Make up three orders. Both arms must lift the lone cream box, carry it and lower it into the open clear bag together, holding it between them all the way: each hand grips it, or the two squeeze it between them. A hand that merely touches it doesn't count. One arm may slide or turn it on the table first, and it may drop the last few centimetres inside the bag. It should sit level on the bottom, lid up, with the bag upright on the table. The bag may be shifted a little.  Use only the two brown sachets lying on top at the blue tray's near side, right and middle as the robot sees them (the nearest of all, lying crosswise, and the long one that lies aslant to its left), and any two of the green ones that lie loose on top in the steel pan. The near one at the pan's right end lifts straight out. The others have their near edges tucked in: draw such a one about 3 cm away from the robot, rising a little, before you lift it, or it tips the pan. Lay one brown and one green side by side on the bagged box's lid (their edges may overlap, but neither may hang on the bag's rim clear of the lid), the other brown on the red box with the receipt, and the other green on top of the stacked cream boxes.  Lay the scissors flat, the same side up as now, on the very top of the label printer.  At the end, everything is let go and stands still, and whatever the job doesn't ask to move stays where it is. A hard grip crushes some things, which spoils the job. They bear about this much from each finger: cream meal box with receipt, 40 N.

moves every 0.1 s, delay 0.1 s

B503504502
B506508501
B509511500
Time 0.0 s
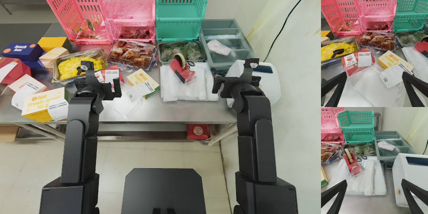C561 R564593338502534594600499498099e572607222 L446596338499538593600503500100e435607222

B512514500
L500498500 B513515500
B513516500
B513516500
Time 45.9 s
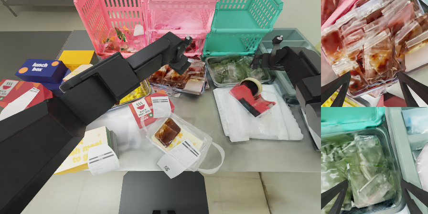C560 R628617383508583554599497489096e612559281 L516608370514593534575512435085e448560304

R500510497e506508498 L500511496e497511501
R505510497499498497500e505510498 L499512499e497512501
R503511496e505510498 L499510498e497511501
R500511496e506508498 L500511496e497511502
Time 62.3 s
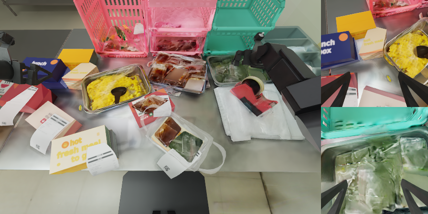C561 R604620380498583556599508492097e610568276 L389589337518575564596500474085e366522237

R502520495
R502518496
R502519496
R502519496
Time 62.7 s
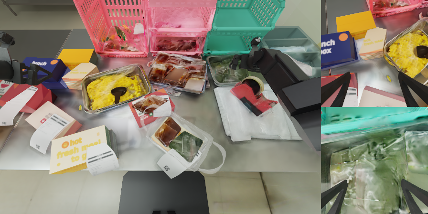C561 R604624380498583556599508492097e609569277 L389589337518575564596500474085e366522237

R502514496
R502509497
R502505498
R501505498
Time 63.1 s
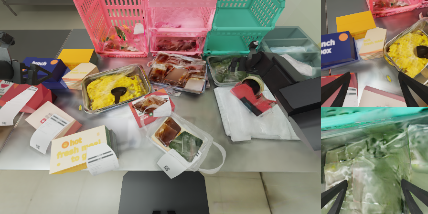C561 R604628380498583555599508492097e608570277 L389589337518575564596500474085e366522237

R501504498
R500504498
R501504498
R501503498
R501503498
R500502499
hold
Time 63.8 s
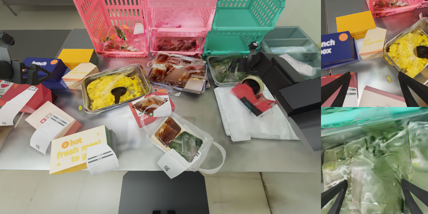C561 R604628379498584555599508491097e608570277 L389589337518575564596500474085e366522237

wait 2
R499501500
R498501500
R497501501500500501495
R496501501500500501495
R498501501500500501494
R499500501500500501494
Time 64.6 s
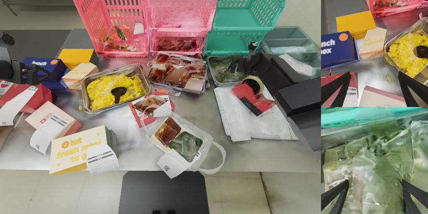C561 R603629379498583555599508492091e608570277 L389589337518575564596500474085e366522237

R499500500500500500494
R499500500500500500494
R498500500500500501494
R498500501500500501494
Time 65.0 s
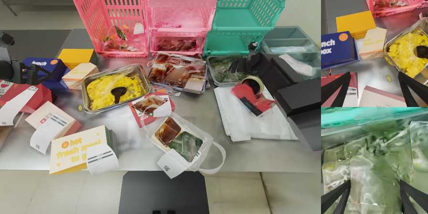C561 R603629379498583555599508492083e608570277 L389589337518575564596500474085e366522237

R499500501500500500494
R499500501500500500495
R499500501500500500495
R499500501500500500507
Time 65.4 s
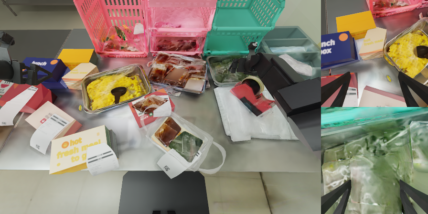C561 R603629379498583555599508492083e608570277 L389589337518575564596500474085e366522237

R499498503505500500500
R499497505510500499500
R500498508508500499500
R503498511506500499500
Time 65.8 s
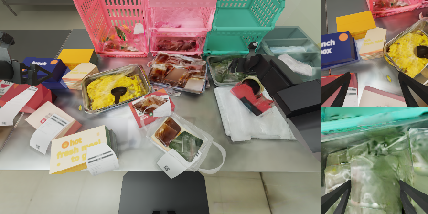C561 R603628381498578562599509492083e607570277 L389589337518575564596500474085e366522237

R504497516504501499500
R506499517
R506494517
R507490515501501499500
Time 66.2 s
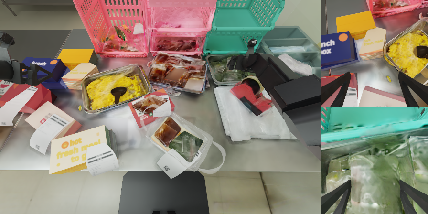C561 R602627388498576564599509492083e605569281 L389589337518575564596500474085e366522237

R507481510
R508473507
R506463505
R506454505503500499500
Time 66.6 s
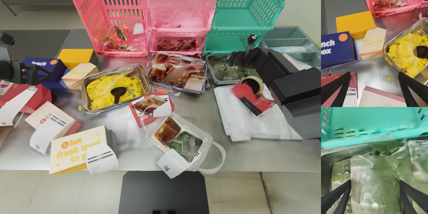C561 R602623389498578563599509492083e604566283 L389589337518575564596500474085e366522237

R497451498503498499500
R486453491503496499500
R469455482502491499500
R460459474500489500500
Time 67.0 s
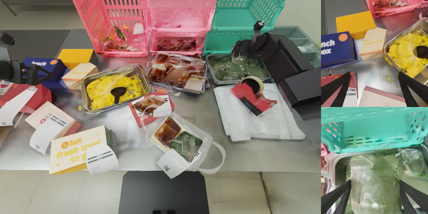C561 R598608386497579561600508495083e609566280 L389589337518575564596500474085e366522237

R456459473501488500500
R455461472502487499500e505510487
R450470467502484499500e503512486
R446478463503483499500
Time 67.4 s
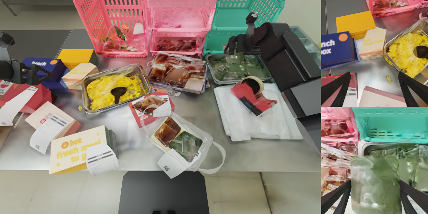C561 R580596374487582556599508511083e611569274 L389589337518575564596500474085e366522237

R441485460503480499500
R437489459503478499500
R437493458503478499500
R436494457503477500500
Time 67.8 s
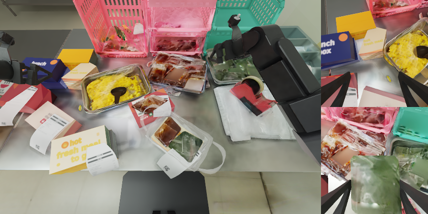C561 R558592360475581552593506536083e611574270 L389589337518575564596500474085e366522237

R435494456502477500500e496502503
R437494456502478500500e494500507
R438494456502478499500
R437492458502478500500
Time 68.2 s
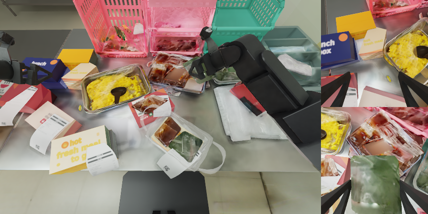C561 R533592343461582542578505562083e607576271 L389589337518575564596500474085e366522237

R436494458502478499500
R438496459503479499500e478498522
R439499460503480498500e476495525
R442503459502480496500
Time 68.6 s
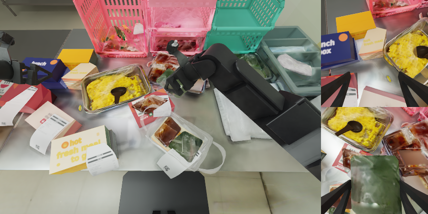C561 R505593324451583528554504584083e596578278 L389589337518575564596500474085e366522237

R440504458502480497500
R440505458501480498500
R442505460501481498500e458493526
R443507463501482497500e455487528
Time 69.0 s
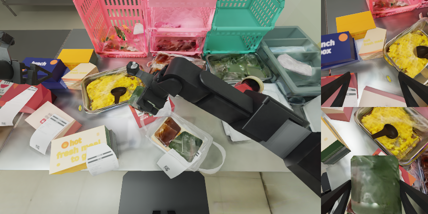C561 R480595306447584514529502596083e579579286 L389589337518575564596500474085e366522237

R446510464501482495500
R444512462500483496500
R447512464500483496500
R452511470500485496500e450481517
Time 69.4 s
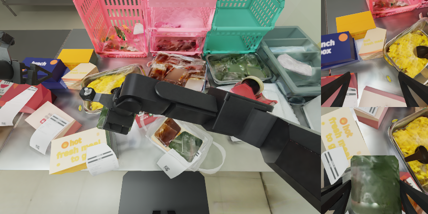C561 R460597291449586502506501600083e562576293 L389589337518575564596500474085e366522237

R466509482501490497500e464477517
R478508490503493496500
R491506497500497498500
R498505501
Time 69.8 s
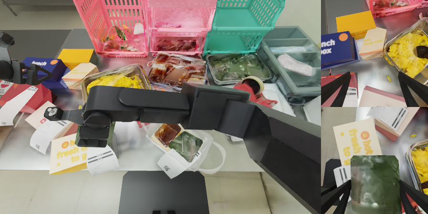C561 R446600282452588495490500600083e547571297 L389589337518575564596500474085e366522237

R502503504
R502503504
R502502504
R503502504
R503502503
R502502502
